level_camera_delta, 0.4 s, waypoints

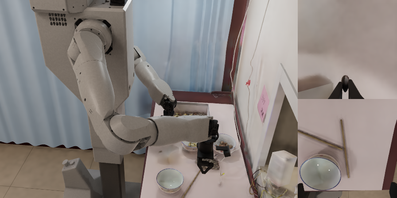R 240 1029 998, 0 100 1, -13 1 -99, 89. L 103 1233 1452, -7 100 3, -92 -7 37, 7. Base. Head 0 62. Camera 1314, 0 56 83, 100 0 0

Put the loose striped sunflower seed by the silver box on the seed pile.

R500500500500500499500 L519483488499501496498 B499500499
